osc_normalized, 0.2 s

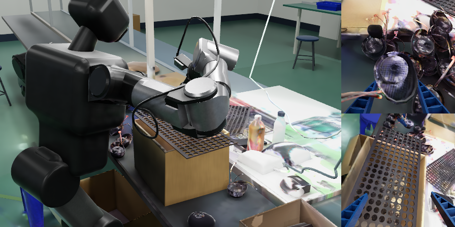R 315 -193 368, 32 63 -71, 94 -13 31, 100. L 536 330 114, 78 -22 -59, -27 -96 0, 61. Camera -689 -1035 844, 68 63 -38, 68 -73 0

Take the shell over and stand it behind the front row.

[0.000, 0.000, 0.000, 0.000, 0.000, 0.000, -1.00, -0.105, 0.203, -0.135, 0.007, 0.023, 0.123, 0.56]
